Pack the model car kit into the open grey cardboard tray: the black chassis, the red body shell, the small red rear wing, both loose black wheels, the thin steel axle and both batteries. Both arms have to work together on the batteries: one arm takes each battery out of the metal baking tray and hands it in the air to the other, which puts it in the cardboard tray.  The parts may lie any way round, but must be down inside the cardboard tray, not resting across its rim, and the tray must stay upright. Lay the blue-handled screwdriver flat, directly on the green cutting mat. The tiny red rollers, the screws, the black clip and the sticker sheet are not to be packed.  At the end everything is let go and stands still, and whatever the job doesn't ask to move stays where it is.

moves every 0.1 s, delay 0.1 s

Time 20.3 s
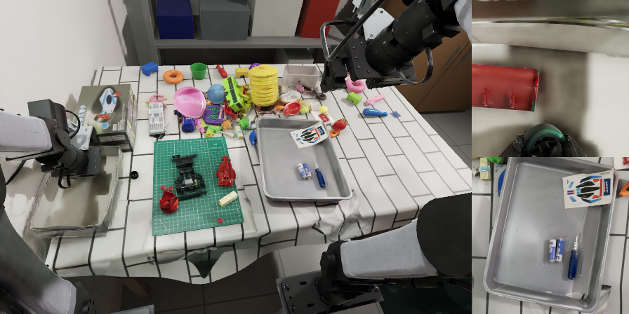C550 R554565352491587549598500519094 L414643350493591541598499518022

L499497500
L500497501
L500497501
L500497500
L499497500
L499498500
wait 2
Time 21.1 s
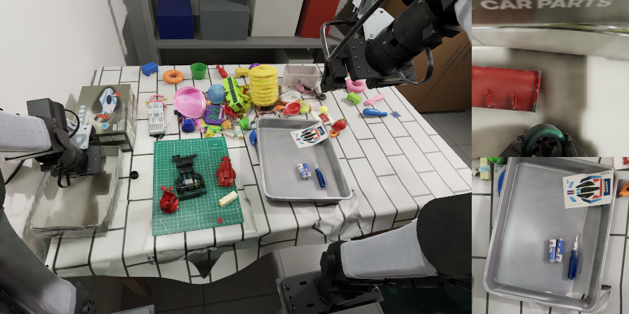C550 R554565352491587549598500519094 L414642350493590542598499518022

hold
L500500500500500501514
L500500500500500501512
L500500499500500500508
hold
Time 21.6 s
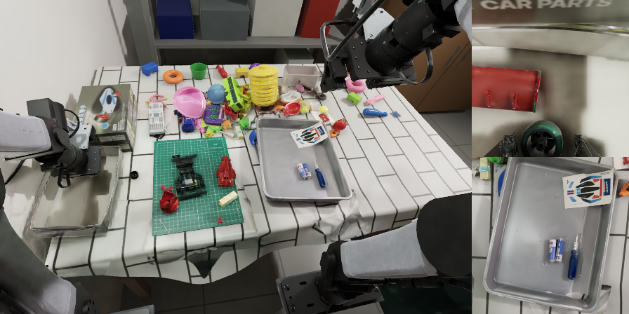C550 R554565352491587549598500519094 L414642350493590542598499518033

hold
hold
L501495498499500500500
L501489496498500500500
L500474493496495499500
L499460490494490499500
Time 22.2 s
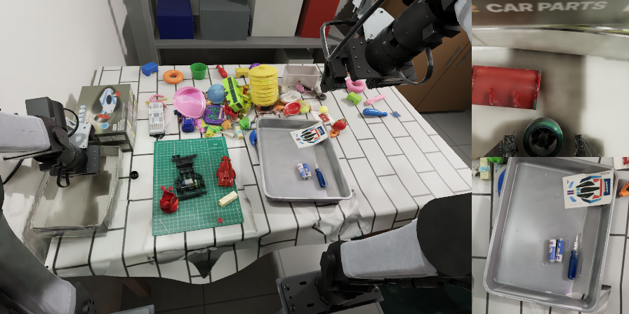C550 R554565352491587549598500519094 L414640349493591542598499519033

L503456493496479502500
L509458494497470505500
L521477488497461504509
L525489486496453503509
L526496484497447502505
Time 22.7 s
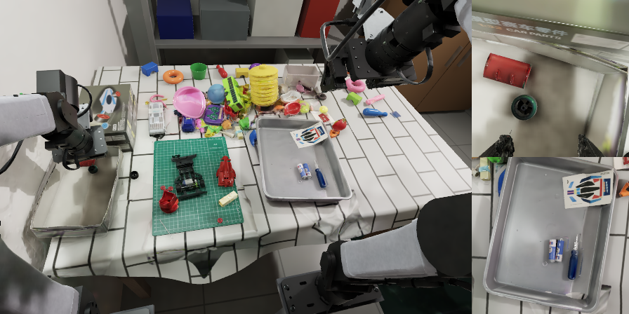C550 R554565352491587549598500519094 L423626349479590538589501546042

L526496485499444502500
L525497488500443502500
L524504488499444501500
L519513488497452501500
L514517489497459502500
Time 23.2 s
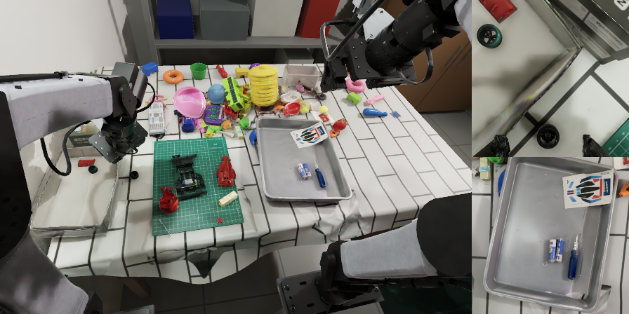C550 R554565352491587549598500519094 L440623351465590525549495587042

L504520489495474503500
L498522492494487503500
L493516492494494504500
L492513493494497505500
L493513493494498505500
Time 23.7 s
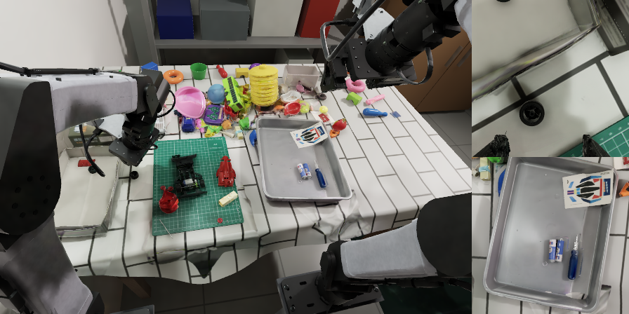C550 R554565352491587549598500519094 L443626351463591519532493595042

L493513493493498505500
L492513493493499505500
L492513493493499505500
L493510494494499505500
L495505495496499504500
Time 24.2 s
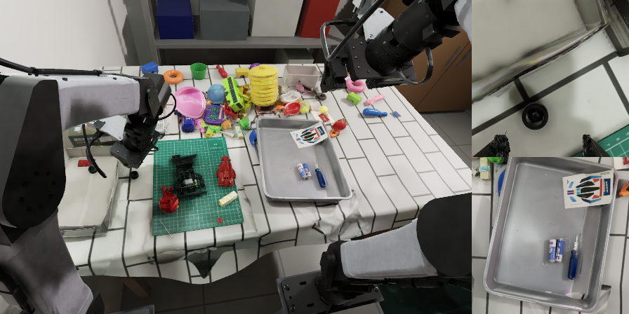C550 R554565352491587549598500519094 L443629350461591516531497595042

L496501495497500503500
L497499497
L499499498
hold
hold
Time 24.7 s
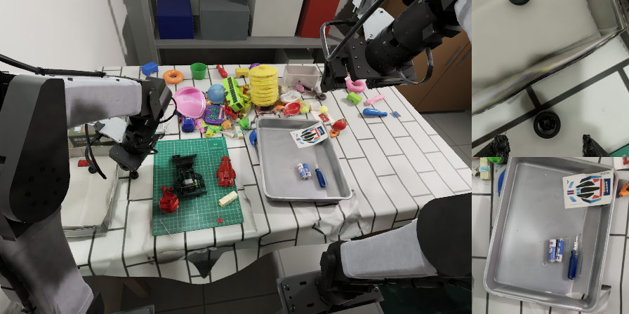C550 R554565352491587549598500519094 L441630349459590513531500595042

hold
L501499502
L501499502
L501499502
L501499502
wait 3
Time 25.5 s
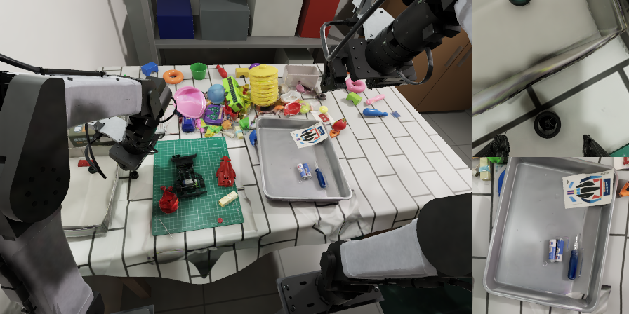C550 R554565352491587549598500519094 L441630349459590513531500595042

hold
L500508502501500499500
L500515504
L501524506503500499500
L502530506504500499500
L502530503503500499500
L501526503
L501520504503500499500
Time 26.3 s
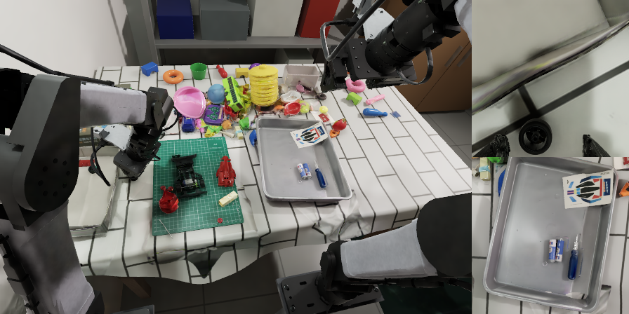C550 R554565352491587549598500519094 L442638350459590513531500595042

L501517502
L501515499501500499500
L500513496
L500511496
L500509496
